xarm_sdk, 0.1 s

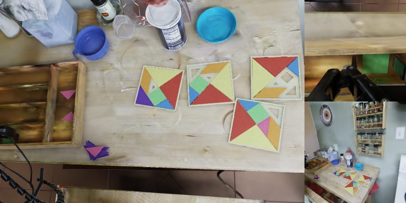R 281 469 22, -1 -3 -100, -3 100 -3, 60. Camera 144 -205 856, 28 24 -93, 7 -97 -23
arm.set_servo_cartesian([281.0, 469.3, 22.2, -178.6, -0.6, -178.6])
arm.set_gripper_position(582)

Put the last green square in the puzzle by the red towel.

arm.set_servo_cartesian([283.7, 472.2, 21.3, -179.8, 0.1, -178.6])
